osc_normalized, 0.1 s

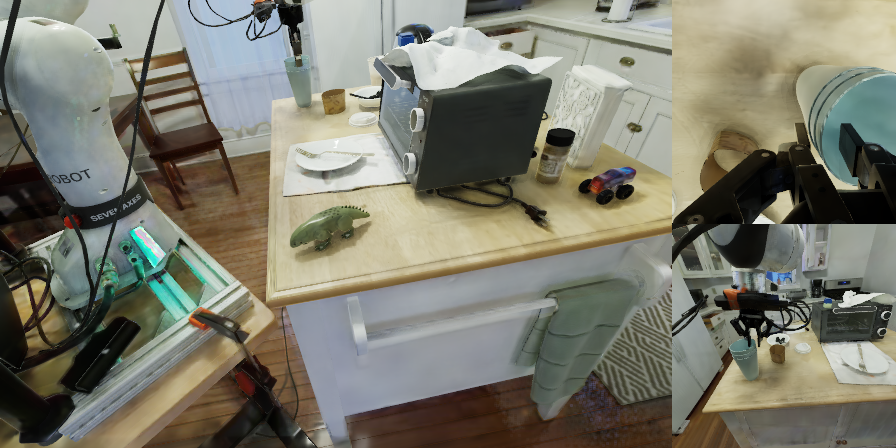R 705 298 159, 9 11 -99, 57 81 14, 28. Camera -43 -640 396, 51 59 -62, 69 -71 -11

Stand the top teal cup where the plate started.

[0.000, 0.000, 0.000, 0.000, 0.000, 0.000, 1.00]
